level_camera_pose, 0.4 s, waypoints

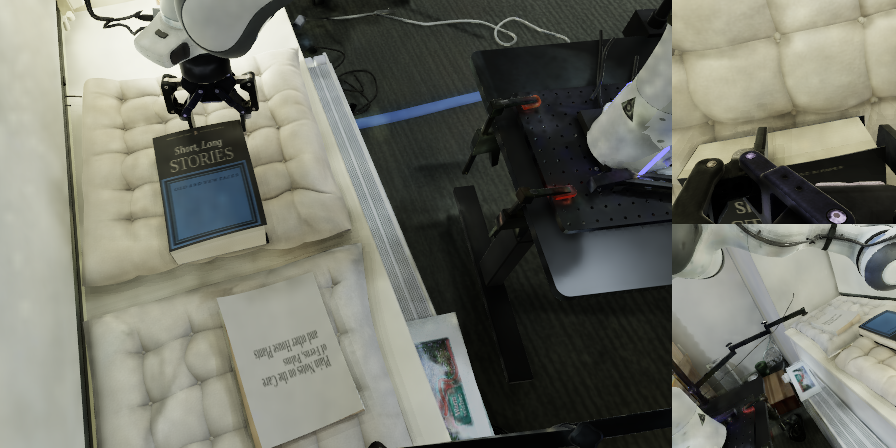R -198 663 543, 0 98 -18, 100 1 9, 78. Camera 749, 0 88 48, 100 0 0
R450666386500598482600501509078

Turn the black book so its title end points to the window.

R444668382505598483597499524078
